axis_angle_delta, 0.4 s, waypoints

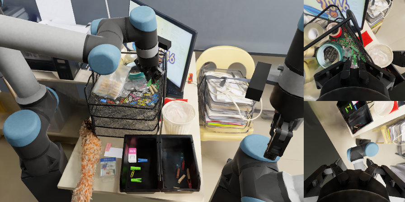R -128 -327 409, 0 -8 -100, 91 -41 3, 85. L 250 -20 269, 28 -6 -96, -50 -86 -9, 19. Camera -448 -87 794, 73 6 -68, 10 -99 2

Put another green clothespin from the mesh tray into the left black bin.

right position: 0.0 0.0 0.0; rotation: 0.41 0.72 0.57 0.5
left position: 0.0 0.0 0.1; gripper: 0.0
